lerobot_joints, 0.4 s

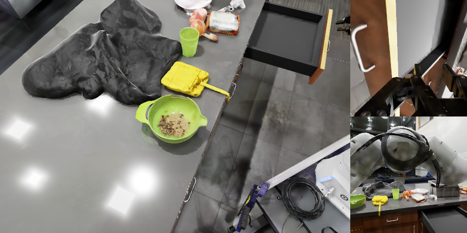R joints -49 46 -10 -88 80 120 -50, 538 -537 38, 79 22 -57, 46 40 79, 33. Camera 55 621 763, 46 -23 -86, -46 -89 -1
{"j1.pos": -49.5, "j2.pos": 46.2, "j3.pos": -10.2, "j4.pos": -88.4, "j5.pos": 79.9, "j6.pos": 119.8, "j7.pos": -49.9, "grip.pos": 39}

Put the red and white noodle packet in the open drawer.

{"j1.pos": -37.6, "j2.pos": 37.9, "j3.pos": -9.9, "j4.pos": -96.9, "j5.pos": 76.2, "j6.pos": 126.0, "j7.pos": -43.8, "grip.pos": 38}
